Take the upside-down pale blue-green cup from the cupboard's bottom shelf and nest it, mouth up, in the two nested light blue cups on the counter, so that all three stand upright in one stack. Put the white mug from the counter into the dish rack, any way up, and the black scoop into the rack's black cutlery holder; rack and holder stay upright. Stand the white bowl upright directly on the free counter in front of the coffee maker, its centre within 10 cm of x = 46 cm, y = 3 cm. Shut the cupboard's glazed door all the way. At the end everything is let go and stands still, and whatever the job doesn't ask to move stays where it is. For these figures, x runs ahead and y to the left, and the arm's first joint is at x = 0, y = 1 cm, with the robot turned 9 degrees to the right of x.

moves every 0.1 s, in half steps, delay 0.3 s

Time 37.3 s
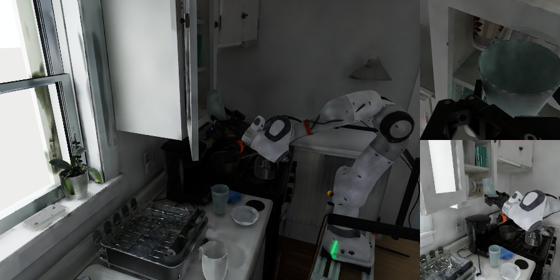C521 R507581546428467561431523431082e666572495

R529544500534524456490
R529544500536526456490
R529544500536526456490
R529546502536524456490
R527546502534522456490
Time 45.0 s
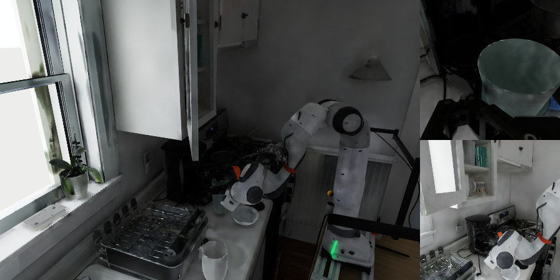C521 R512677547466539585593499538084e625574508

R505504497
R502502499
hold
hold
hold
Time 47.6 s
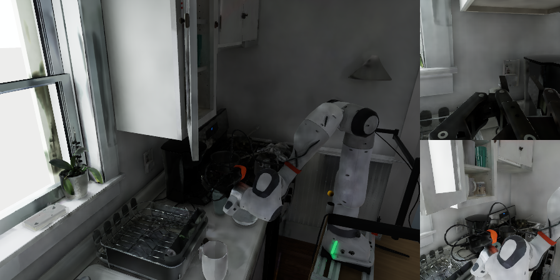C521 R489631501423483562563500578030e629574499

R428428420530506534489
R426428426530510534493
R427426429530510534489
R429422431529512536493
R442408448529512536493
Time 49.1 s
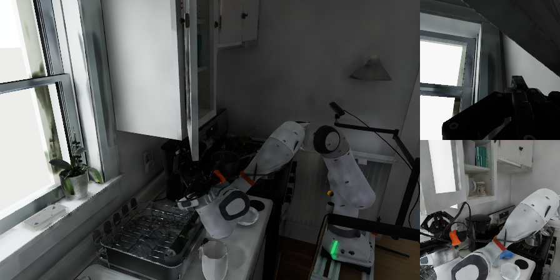C521 R470585468455417534559501581000e597591495

R499494510502506499500
R501496504
hold
hold
hold
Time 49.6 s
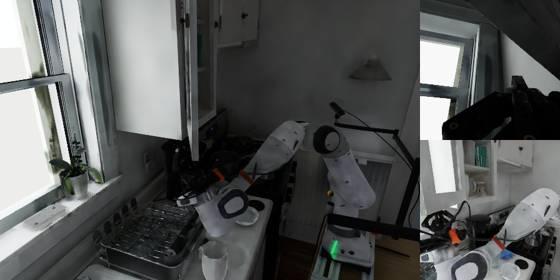C521 R470584470456417534561500579000e597591495

hold
R528504504
R558504509499500498500
R560502509
R579502515e566450494
R592502521497500497500e579446494
R593502523
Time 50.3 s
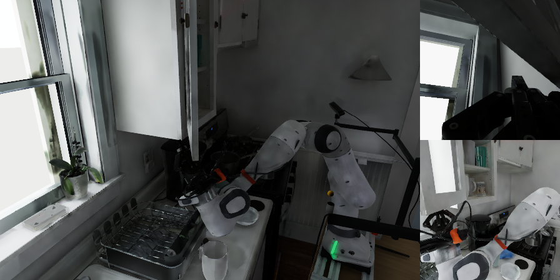C521 R472584470456417534562499578000e599590495

R606498531
R610498537496498501500
R601498538
R601498546496496501500
R601496553496496501500
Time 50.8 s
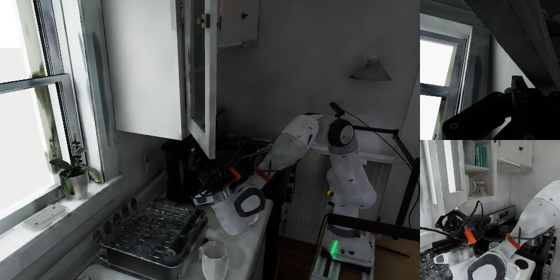C521 R485584472455418536564498577000e609583495

R593498552
R592496563496498501500
R587498572496498499500
R578498569
R571498577492496498500
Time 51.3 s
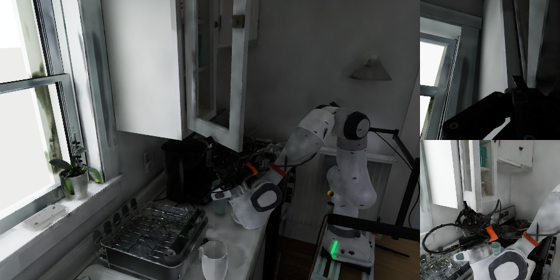C521 R499584479454419537565498576000e622576496

R565498584491496495500
R556498579490496493500
R552498586490496493500
R548498591488496492500
R542500585488496492500
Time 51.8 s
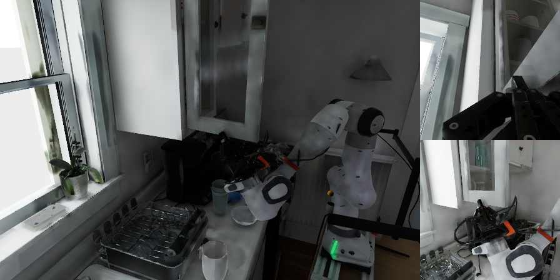C521 R511584491453421540566498575000e636572499

R533500593488498492500
R528500598488498492500
R520500589487498494500
R512500593487498494500
R501500594487498494500
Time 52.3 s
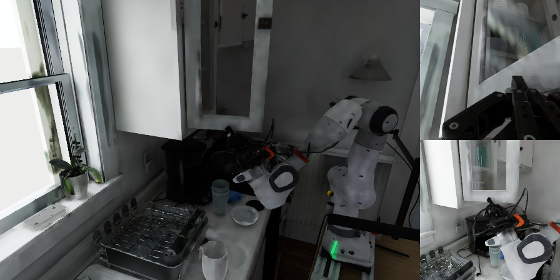C521 R517584506449426543567497574000e649570501

R496500584489496495500
R485498587490496493500
R476498589490496493500
R473496578492496493500
R460494578489496495500
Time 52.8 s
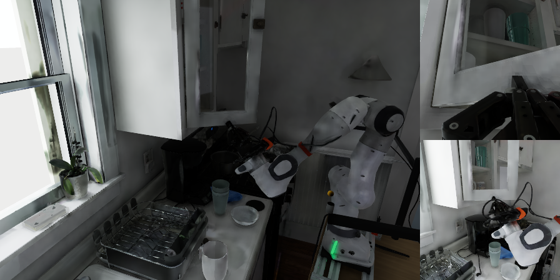C521 R518584523446432550569499573000e657571503

R448492578489496495500
R444492569491496495500
R432494570491496495500
R420496566490496493500
R421500556491496495500
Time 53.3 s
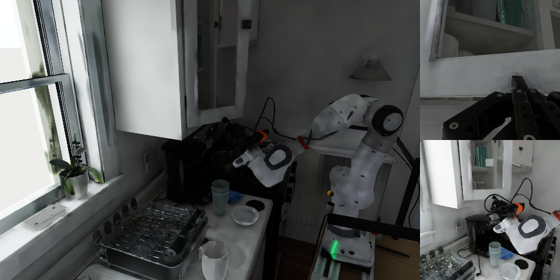C521 R514584538443438554570499572000e659571505

R419500549493496496500
R422502540495496496500
R424502532495496496500
R434502525494496498500
R440502520496496499500
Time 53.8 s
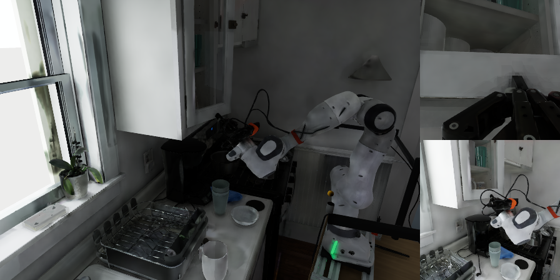C521 R506584549441443558571499571000e654570506

R445502515
R450502513
R451502511496494499500
R453504511496494499500
R453502511496494499500
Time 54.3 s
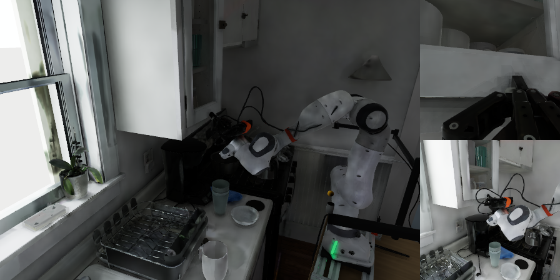C521 R500584553441446559571499570000e648570507

R457502510
R462502508
R467502505
R472502504
R474504503
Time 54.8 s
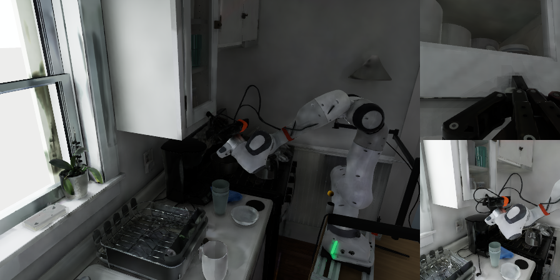C521 R496584555440447560571499571000e645570507

R477504501
R481502501
R484502499
R484502499
R484502499
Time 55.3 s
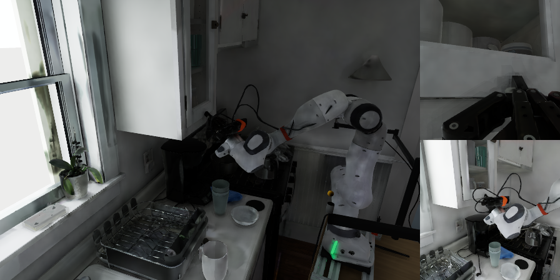C521 R495584555440447560570500571000e644570507

R484502499
R484502499
R484502499
R484502499
R484502499
R484502499
R484502499
R509502484
R536502469
R544502465
R558512444498496493500
R569522429496494486500
R579530417495494482500
R572540411493492473514
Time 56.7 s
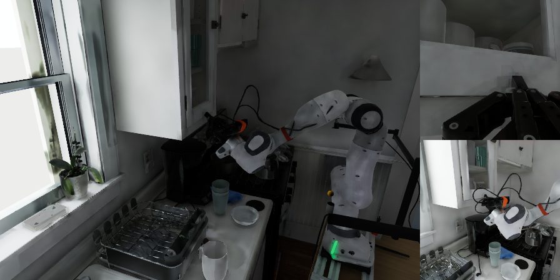C521 R495584553439448559569500572000e646570507

R562548410493492469506
R551552417493492469500
R545554417493492467500
R539558418493490467500
R536556421493490467500
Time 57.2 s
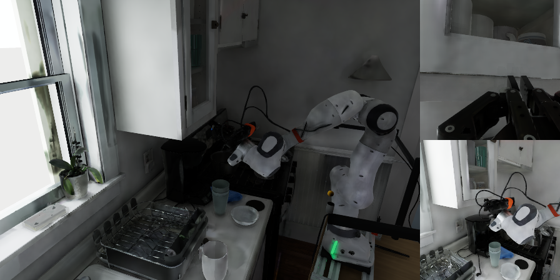C521 R501591539428459556563495578009e657570505

R534556418493490467508
R534558418494490465508
R532556420495490467505
R532556420495490467500e542508493
R532558420495490467500e535508494
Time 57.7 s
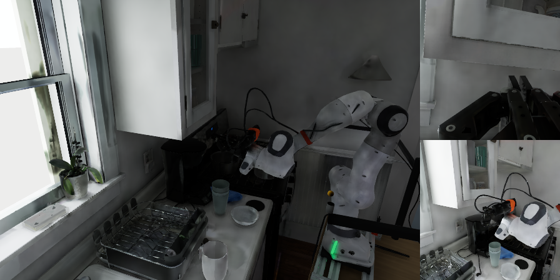C521 R502602524416479551554488583012e664571505

R531556424495490467500
R530556426495490467508
R528558425494490465508
R526554424495490467505
R526554420495488467500
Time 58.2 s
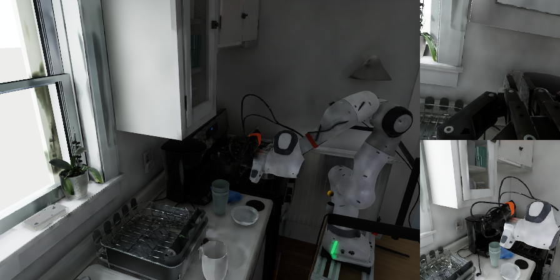C521 R504612509410500543543483589015e667572505

R522554417495486467500
R519554420495486467500
R515556419496486465508
R514562419494486463508
R510562417494486465505
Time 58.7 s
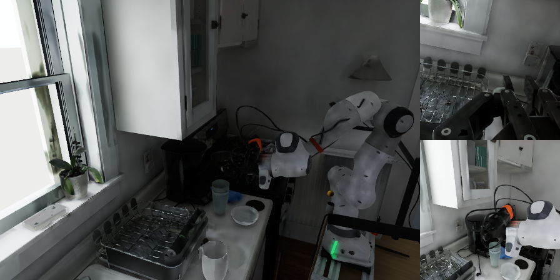C521 R506623495409520535531480593022e667572505

R508564415494486465500
R506566414494484463500
R508564417496484463500
R508564417496484463507
R508566417494484463507
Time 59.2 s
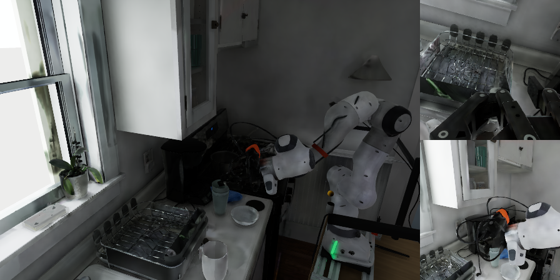C521 R508633481412541525519481596030e664571506

R507566419494484465505
R507566419492484464500
R508568417492482462500
R507566419494482463500
R508566417494482463507
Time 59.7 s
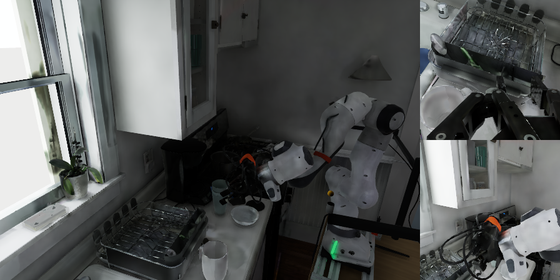C521 R509643466421559515507484598037e657570506

R508568415494482463507
R510568417494482463505
R511566420494482463500
R513562427496484465500
R515556436499486468500
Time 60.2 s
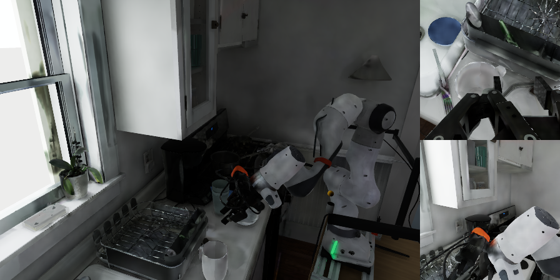C521 R510654451434575504495491599044e647570504

R514548444500488473500
R516536459500490477500
R516530467501490482506
R516526473501492482506
R520526475501492484500
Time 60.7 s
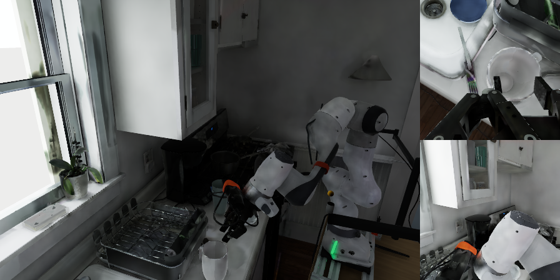C521 R510663439447584495486497599044e638571500

R519524477501492484500
R521522477503492484500
R521522477503492484500
R521520477503492484500
R523520480502494486500
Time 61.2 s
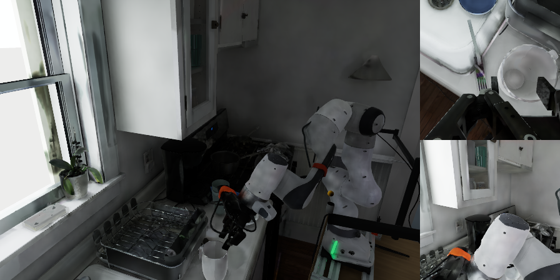C521 R509666435452587492483500599050e634572498

R521516485501494488500
R522512490501494490500
R523510492503494490500
R523508494503496490500
R523508494503496490500
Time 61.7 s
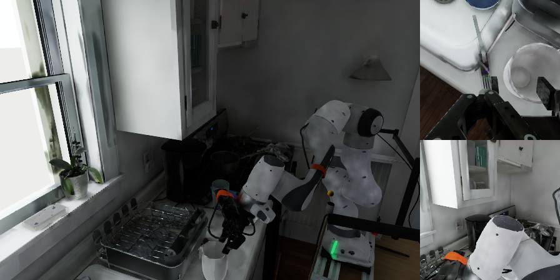C521 R509668433455589491482501598050e632573497

R521506494502496492500
R513504498
R508502500
R503500503
R501498502
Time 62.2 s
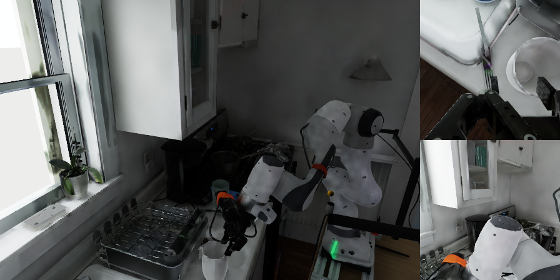C521 R511669431458590491480501598050e632573496

hold
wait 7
R489524503500500500488
R474552505500500500488
R463576504500500500490
R452594499
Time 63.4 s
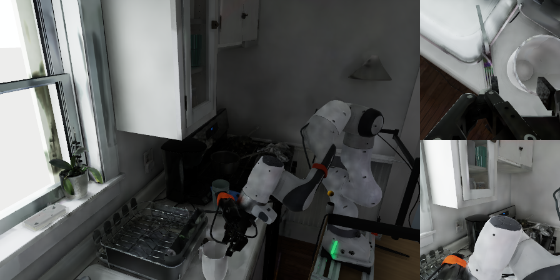C521 R512669431459591491480500598048e631573496

R448596493
R445590490
R453564490498498506464
R461538491500498506464
R471520493500498506467
